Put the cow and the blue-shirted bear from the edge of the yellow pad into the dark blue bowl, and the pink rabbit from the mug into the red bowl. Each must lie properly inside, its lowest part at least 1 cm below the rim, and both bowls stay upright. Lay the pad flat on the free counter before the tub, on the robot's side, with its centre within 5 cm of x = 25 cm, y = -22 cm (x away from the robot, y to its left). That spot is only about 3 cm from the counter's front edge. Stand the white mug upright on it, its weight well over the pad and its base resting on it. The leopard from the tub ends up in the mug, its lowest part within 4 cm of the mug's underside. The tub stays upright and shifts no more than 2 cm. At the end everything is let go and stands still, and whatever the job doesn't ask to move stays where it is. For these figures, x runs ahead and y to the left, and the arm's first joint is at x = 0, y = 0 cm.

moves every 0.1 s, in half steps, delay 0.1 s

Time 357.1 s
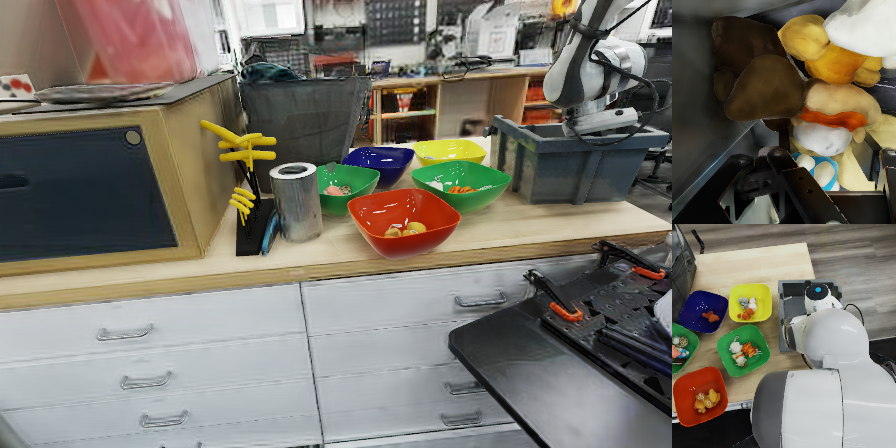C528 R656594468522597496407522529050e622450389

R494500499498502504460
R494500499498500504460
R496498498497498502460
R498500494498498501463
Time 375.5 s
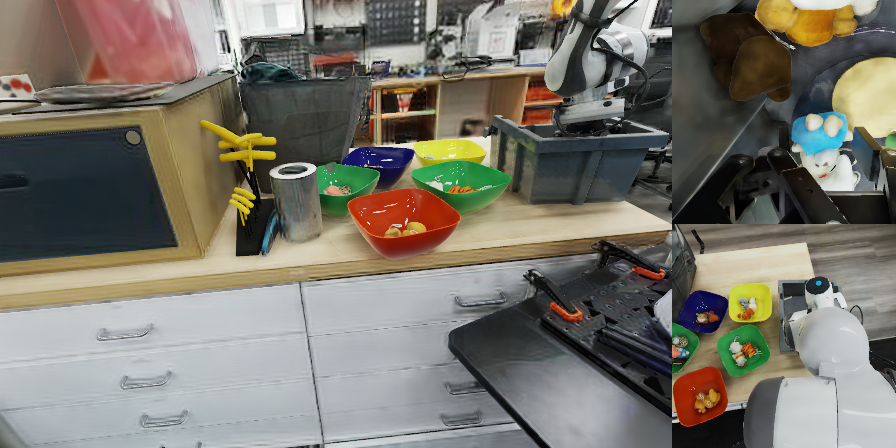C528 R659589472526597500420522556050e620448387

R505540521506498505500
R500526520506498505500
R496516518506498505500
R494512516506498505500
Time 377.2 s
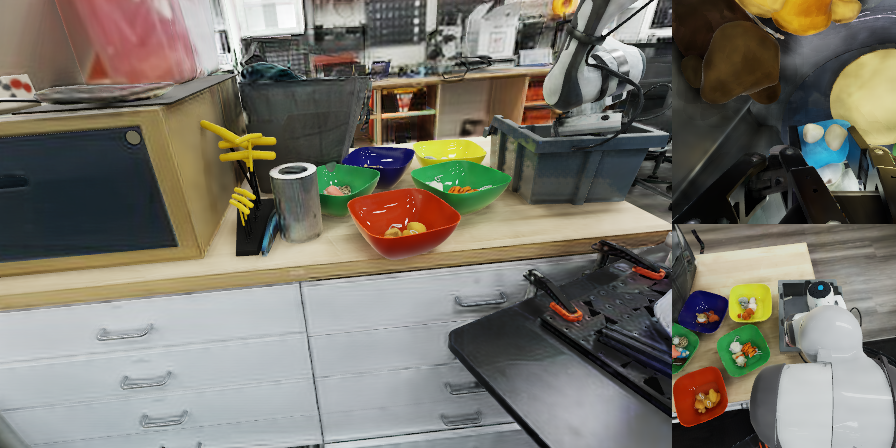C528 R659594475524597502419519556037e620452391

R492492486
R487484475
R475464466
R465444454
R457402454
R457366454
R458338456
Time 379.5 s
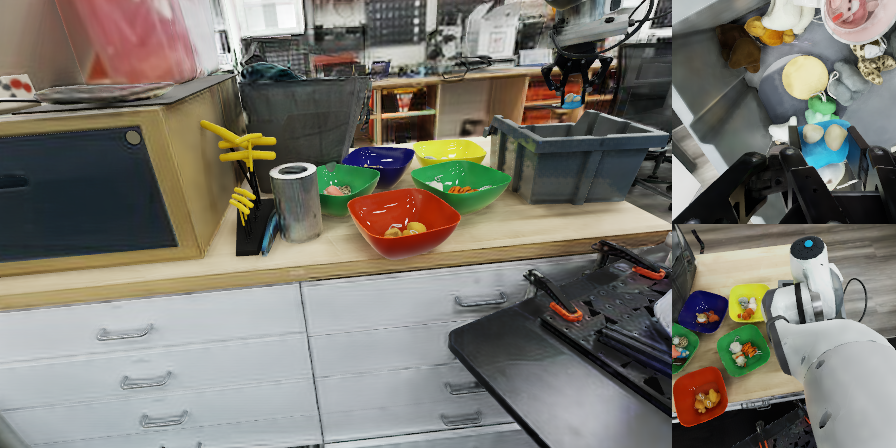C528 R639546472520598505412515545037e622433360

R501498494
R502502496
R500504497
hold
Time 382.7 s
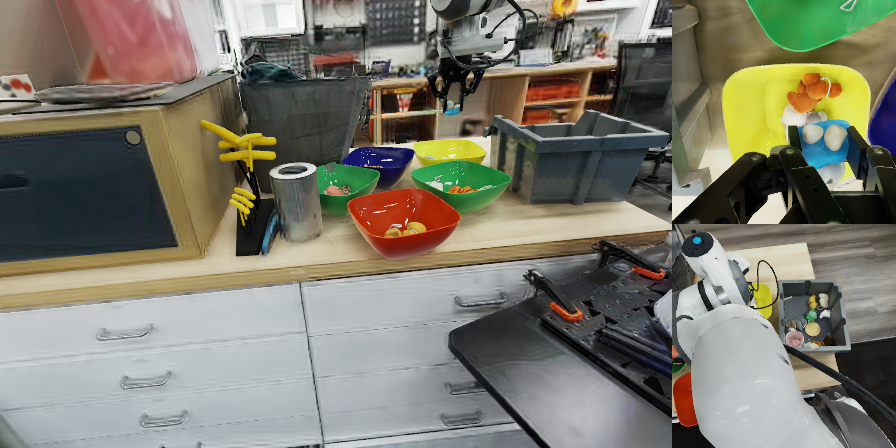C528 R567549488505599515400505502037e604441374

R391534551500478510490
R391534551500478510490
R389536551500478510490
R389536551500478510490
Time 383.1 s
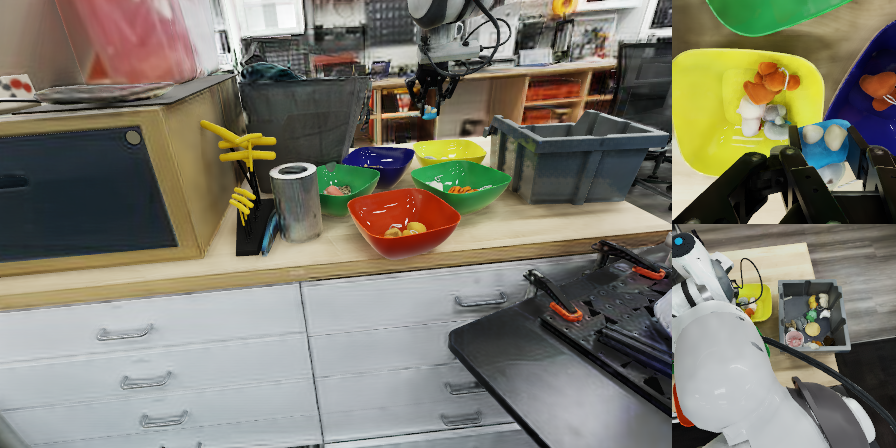C528 R553552492501599516400503493037e599446379

R389540548500480510490
R389542548498480511490
R391544547498480511490
R396556547497480510490
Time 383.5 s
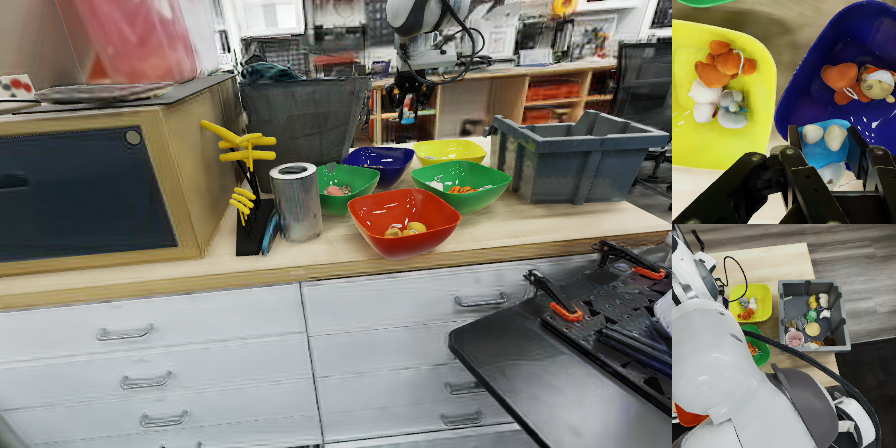C528 R539555495498599517401500484037e594452384

R402566546497482510490
R407576542496484508490
R425590539496488508490
R440602536496490508490
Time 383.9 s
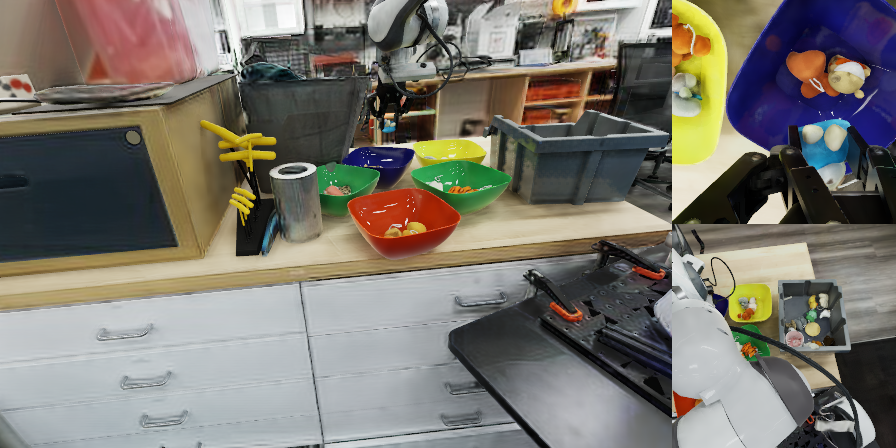C528 R528563499495598517403499477037e589460390

R453606534496492508490
R465584530499494508490
R471576528499496508490
R474568526499496508490
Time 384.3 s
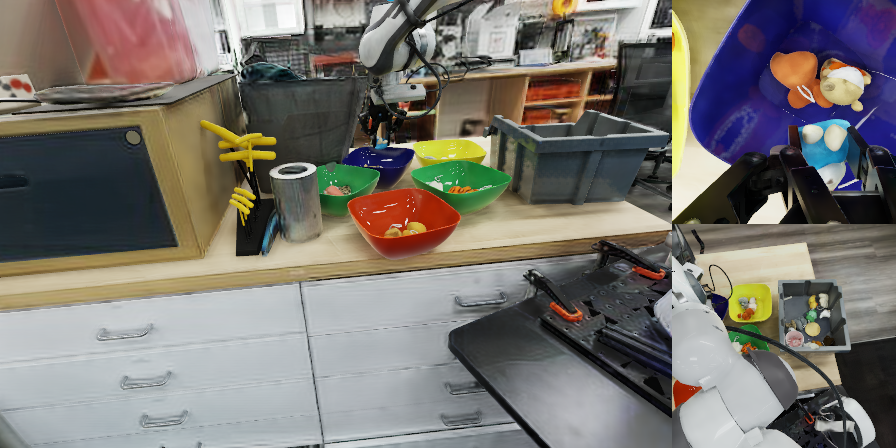C528 R524575501495599516403499475037e585468394

R476564522499496508490
R477560519499496508490
R478556518499498508490
R478548518499498508490
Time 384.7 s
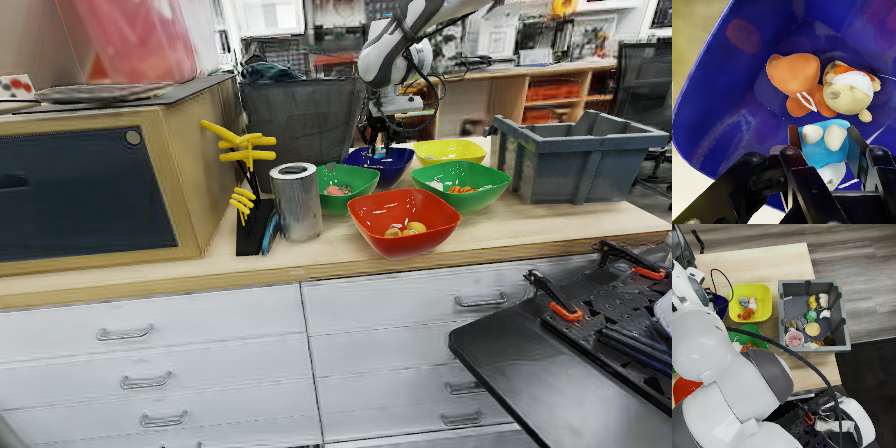C528 R523581501496599516403500475037e584472396

R480542517499498508490
R482534516499498508490
R482534516499498508490
R483536514499498508490
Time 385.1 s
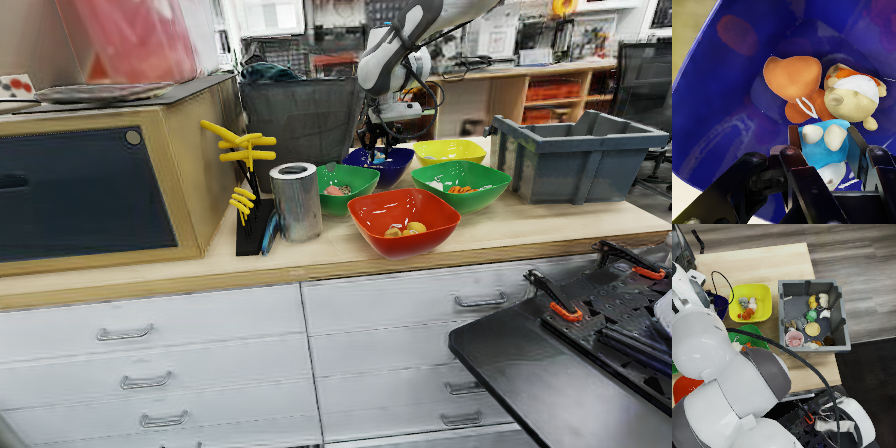C528 R523584502496599516403500475037e583475397

R483538514499498508490
R485536513499498508490
R485532513499498508490
R485526513499498508490
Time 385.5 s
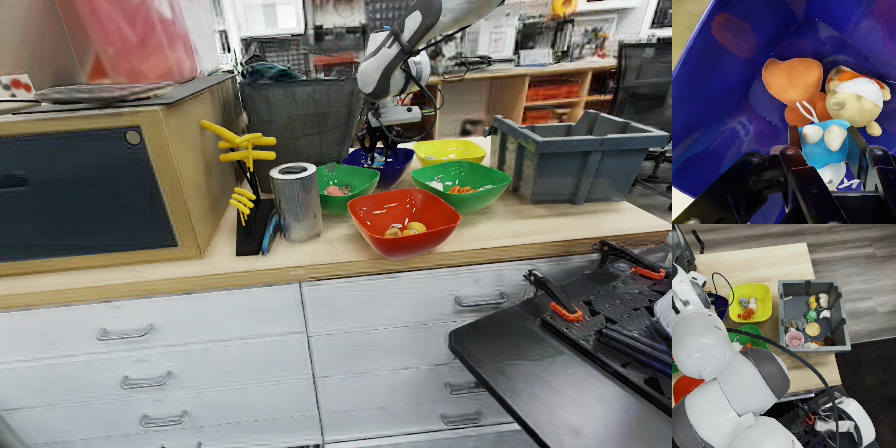C528 R523586502496599516403500475037e583476398

R485522513499498508522
R485520513499498508522
R487520512499498508522
R488518511499498508515
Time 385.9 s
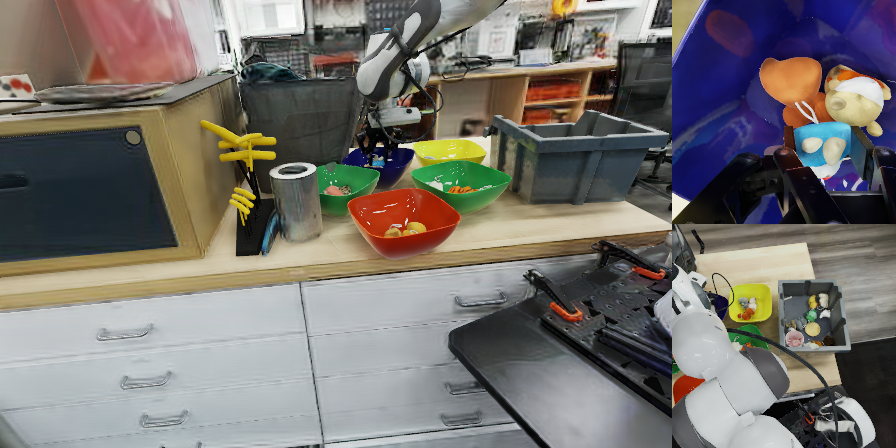C528 R522587503494599516403498475052e582477398

R493514507499500506506
R497508507
hold
hold
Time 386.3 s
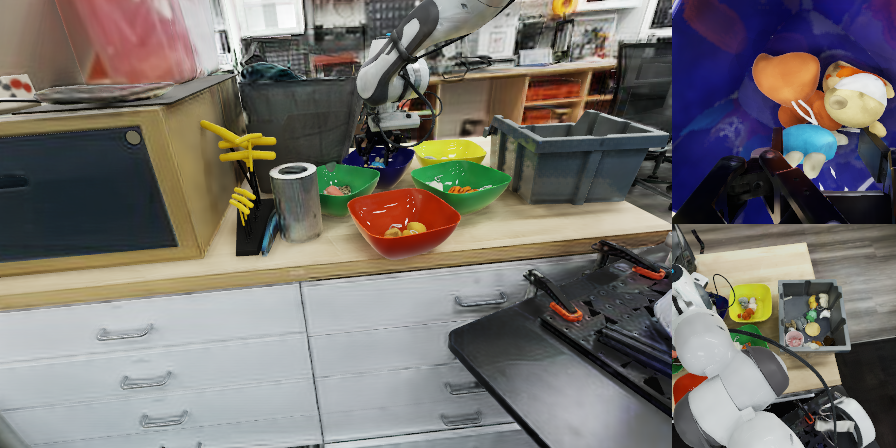C528 R521590504492598515403496474059e583480399

R498496497
R499496496
R501498494
R504498495
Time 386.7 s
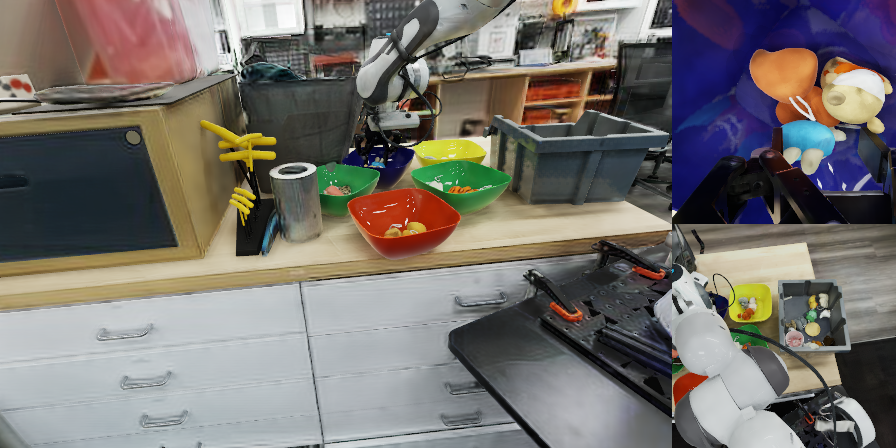C528 R520589504491598516403495474059e583480399

R504498495
R504498495
R504498495
R504498495
R504498495
R504498495
R504498495
R504498495
R504498495
R504498495
R503498498
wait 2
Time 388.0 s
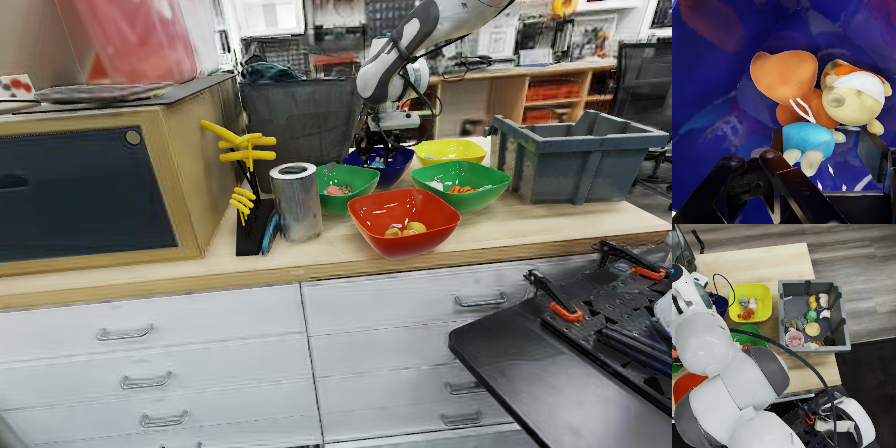C528 R521589504491598515403495474059e583479399

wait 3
R505460496
R508418494
R521378488
R532352482
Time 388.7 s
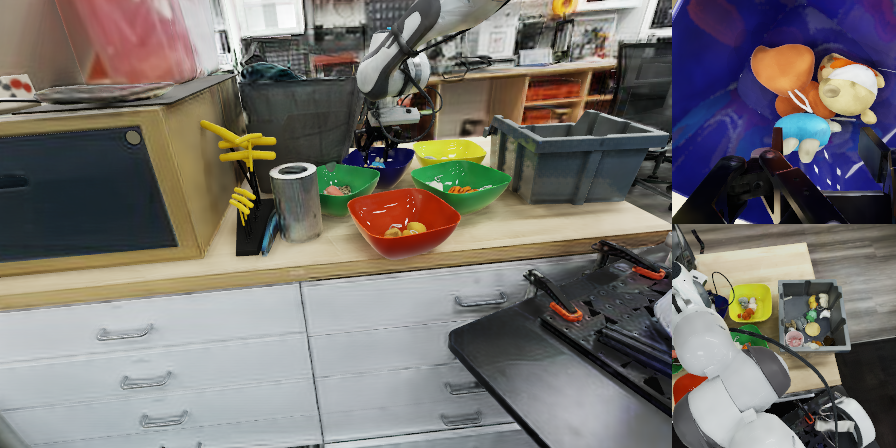C528 R521582504491598516403495474059e584475397

R556360475496500498526
R575378468495498496526
R592418466493498497523
R600448465493498497514
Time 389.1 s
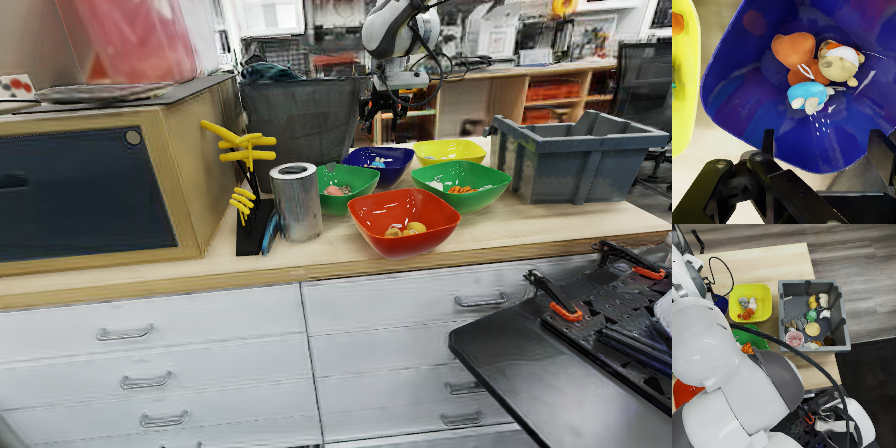C528 R528561502492598516403496476079e589463392

R600468468492498499505
R600480468492496499500
R598484469493496500500
R597484470494496499500
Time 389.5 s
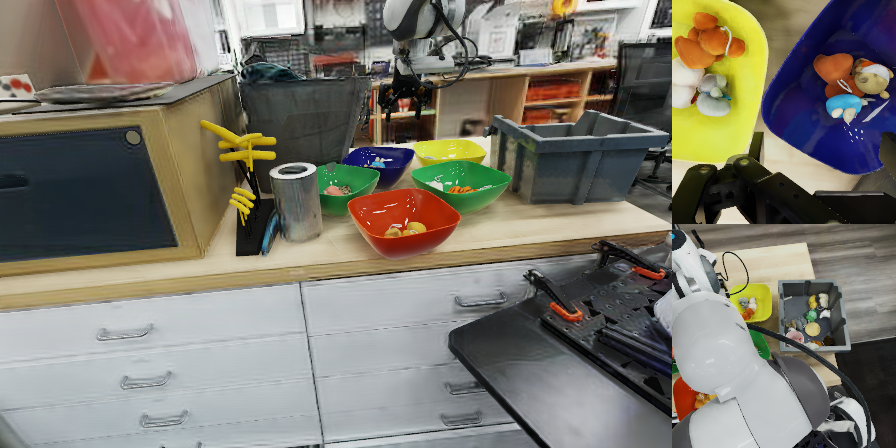C528 R544557499494599513403497476084e596454387

R595484471494496499500
R593482472
R592482473496496501500
R593482475
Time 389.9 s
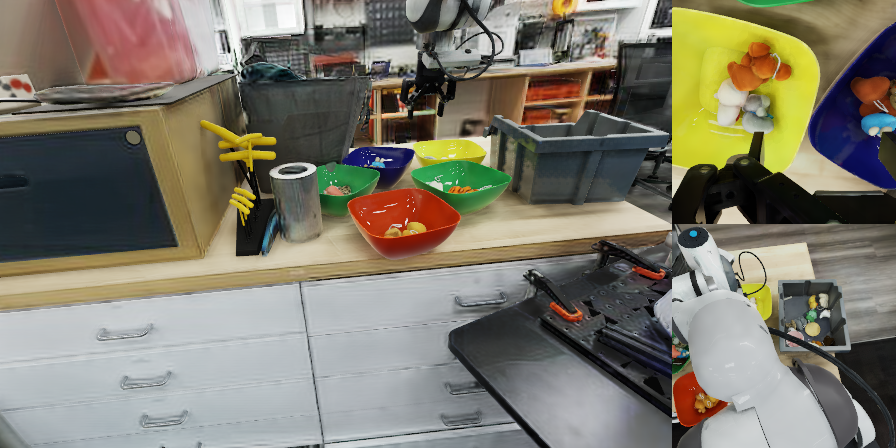C528 R559555495495599510403498477084e602448384

R591482476496496501500
R591482476
R590482477
R591482479496496501500
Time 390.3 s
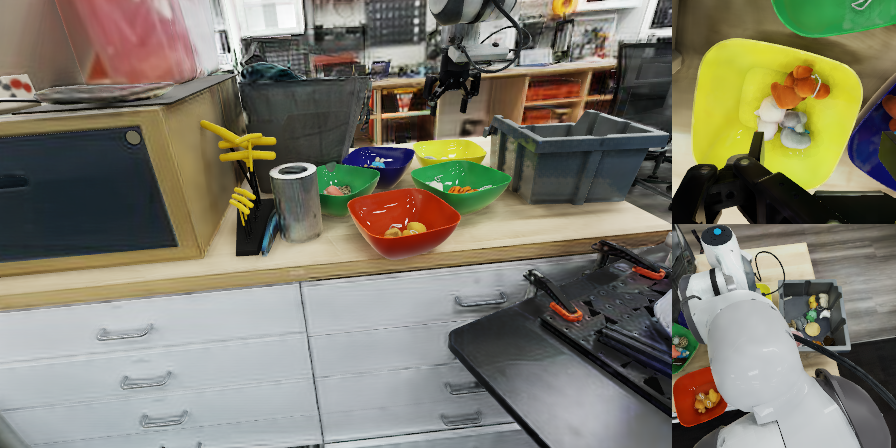C528 R573554492496600509403498477084e607444380

R591480479
R589480480
R589480480496496501500
R589480480
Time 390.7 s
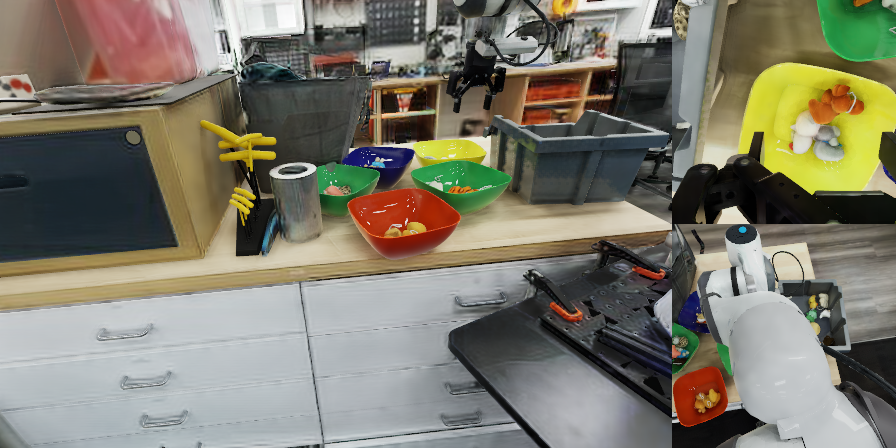C528 R588552489496600507403498477084e612441376

R589478480496496501500
R590478482
R589478483497496500500
R589480483497496500500
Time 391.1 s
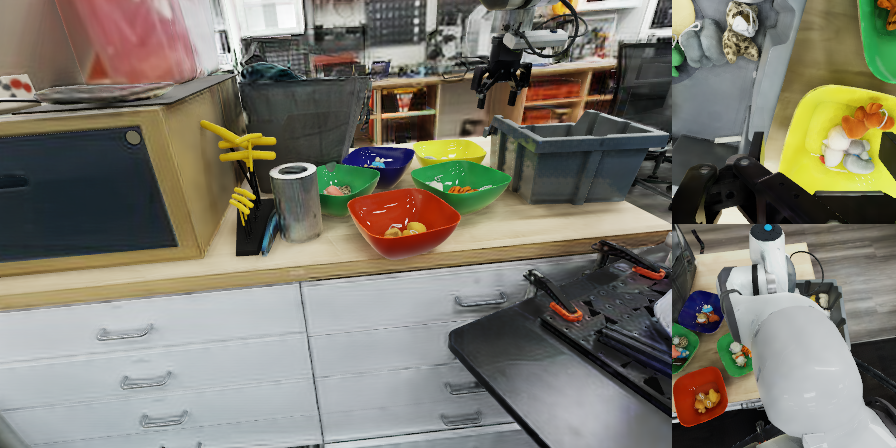C528 R602550486497600505402498478084e616438372

R589480483496496501500
R590480485494496499500
R591480486
R591480489
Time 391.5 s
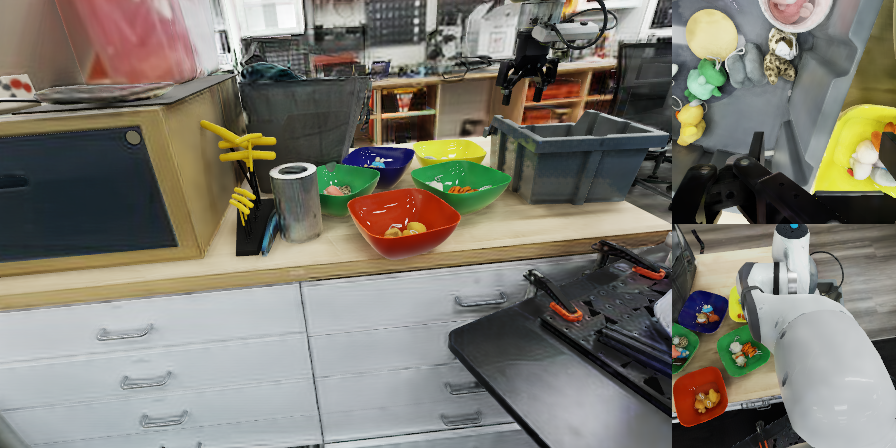C528 R617548482498600502402498479084e619437370

R591480489497496500500
R589492487
R589502487496496498500
R588512489496496498500
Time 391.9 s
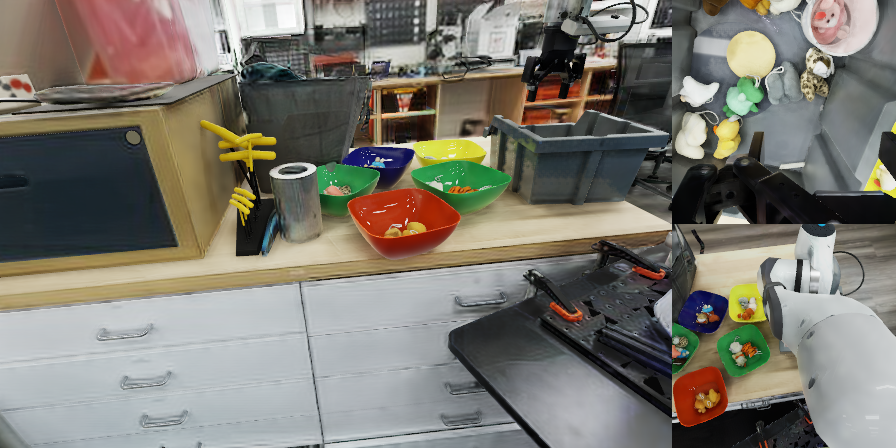C528 R631547479498600501402498479084e622436368

R576534490495494496500
R567552491495494496500
R559568497495494496500
R545584507496496495500
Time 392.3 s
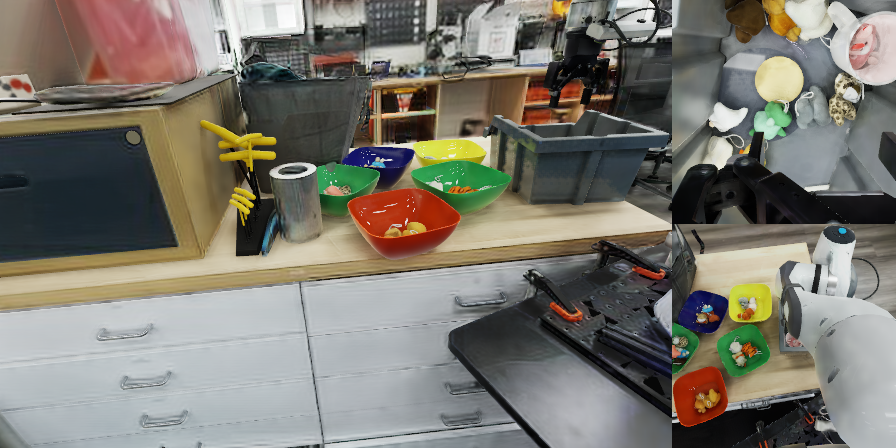C528 R641553474499600496402498479084e624437369

R533596518499496496500
R522602524501496494500
R516600526502496496500
R511590526
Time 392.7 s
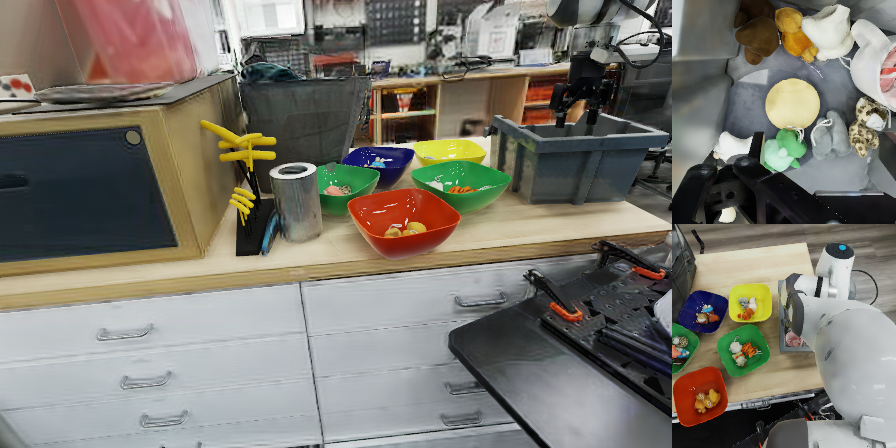C528 R644566472500600493402499480084e624440375

R508576529
R508562529504496499500
R507550530504496499500
R505540531504496499500
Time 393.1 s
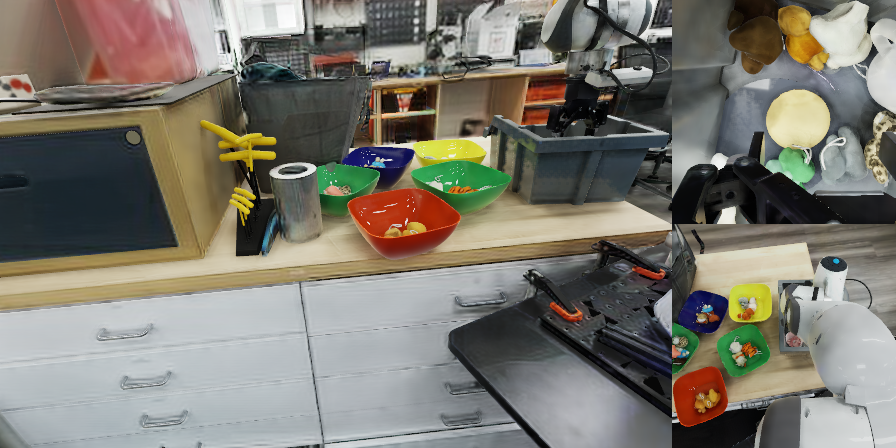C528 R645576471501600491402499480084e624443380

R505534531504496499500
R503530532506496501500
R505528534506496501500
R505528534506496501500
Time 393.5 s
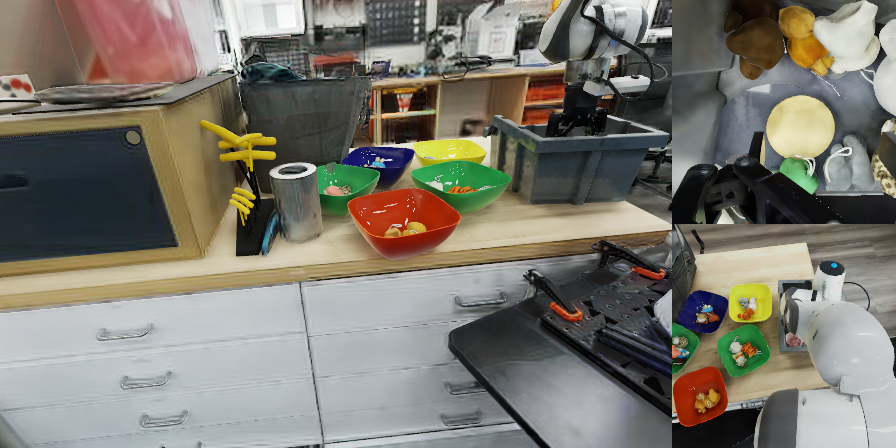C528 R645580470501600491402500480084e624444382

R505528534506494501500
R503526535507494500500
R503520535507496500500
R503516535506496501500
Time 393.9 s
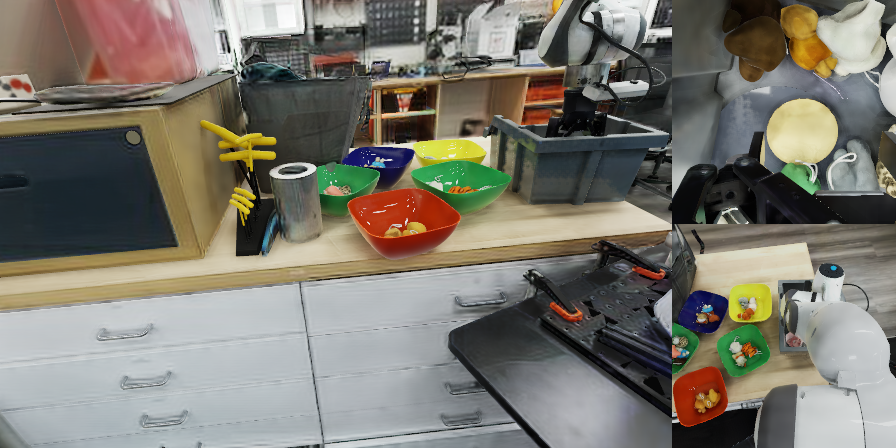C528 R646582470502600491402500479084e623445383

R502512533506496501500
R500510534506496501500
R500508534506496501500
R500508534506496501500
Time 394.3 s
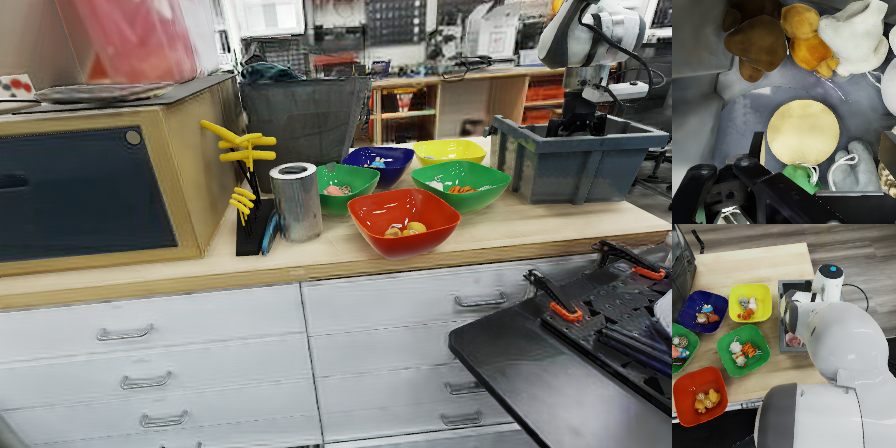C528 R646582471502600491402500479084e624446384

R501508532506496501500
R503508525
R503506515
R503502508
